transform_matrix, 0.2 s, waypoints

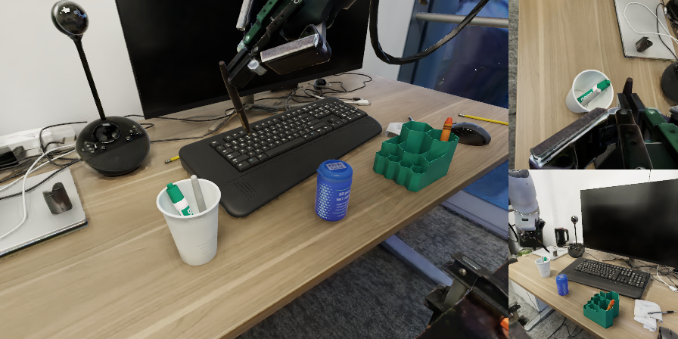R 557 310 279, 34 62 -71, 91 -3 41, 8. Camera 252 455 368, 75 -39 -54, -48 -87 -4
matrix: -0.234 0.912 0.336 0.557 0.787 -0.025 0.616 0.310 0.571 0.408 -0.712 0.279; gripper: 0.008

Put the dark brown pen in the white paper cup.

matrix: -0.037 0.957 0.286 0.575 0.708 -0.177 0.684 0.357 0.705 0.228 -0.671 0.275; gripper: 0.000
